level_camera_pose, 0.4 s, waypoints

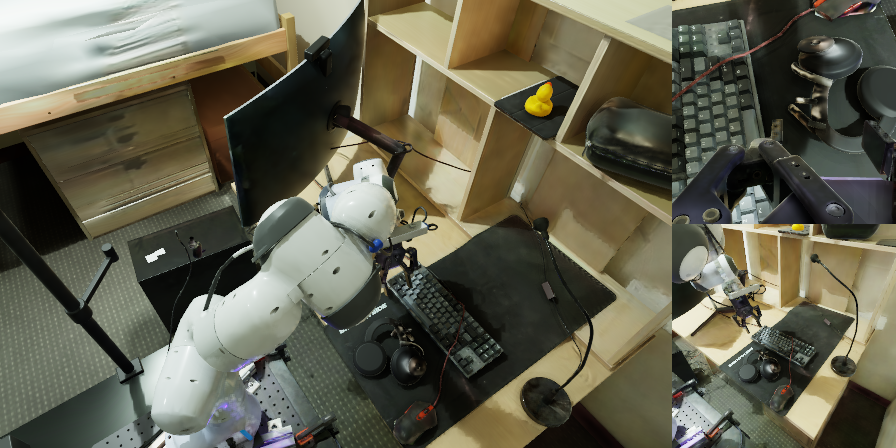R 165 979 631, 25 76 -59, -94 4 -35, 62. Camera 1139, 0 75 66, 100 0 0
R541745408525576441406504465062

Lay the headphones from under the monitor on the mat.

R539742405523575438407500464061
